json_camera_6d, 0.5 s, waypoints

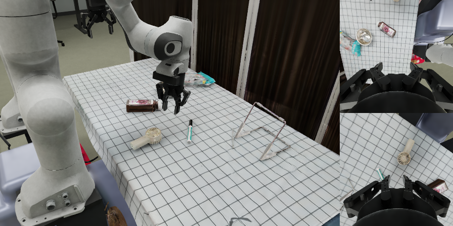R 4 -19 1007, -10 88 47, -87 -30 38, 40. L -300 -343 1146, 3 84 54, -83 33 -46, 85. Camera 653, 0 -84 -54
{"right": {"position": [0.004, -0.019, 1.007], "rotation": [-0.475, 0.377, -0.795, -0.875, -0.302, 0.379], "gripper": 0.040}, "left": {"position": [-0.300, -0.343, 1.146], "rotation": [0.564, 0.432, -0.704, -0.825, 0.326, -0.461], "gripper": 0.085}}

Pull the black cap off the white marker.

{"right": {"position": [0.064, -0.036, 1.047], "rotation": [-0.261, 0.486, -0.834, -0.964, -0.171, 0.203], "gripper": 0.040}, "left": {"position": [-0.300, -0.343, 1.146], "rotation": [0.564, 0.432, -0.704, -0.825, 0.326, -0.461], "gripper": 0.085}}
